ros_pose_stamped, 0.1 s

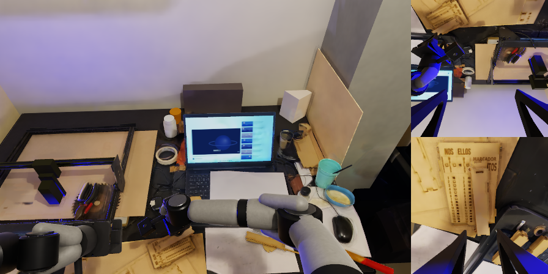R 406 102 91, 1 1 -100, 91 42 1, 38. L 279 253 332, 54 1 -84, -2 100 0, 89. Camera -14 6 926, 71 -1 -70, -3 -100 -2
right_pose: {position: {x: 0.4058, y: 0.1018, z: 0.0911}, orientation: {x: 0.540, y: 0.842, z: 0.008, w: 0.001}}
right_gripper: {position: 0.0383}
left_pose: {position: {x: 0.2793, y: 0.2527, z: 0.3315}, orientation: {x: -0.010, y: 0.959, z: 0.002, w: 0.284}}
left_gripper: {position: 0.0893}

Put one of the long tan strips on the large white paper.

right_pose: {position: {x: 0.4051, y: 0.1102, z: 0.0713}, orientation: {x: 0.518, y: 0.855, z: 0.003, w: 0.001}}
right_gripper: {position: 0.0398}
left_pose: {position: {x: 0.2793, y: 0.2527, z: 0.3316}, orientation: {x: -0.010, y: 0.959, z: 0.002, w: 0.284}}
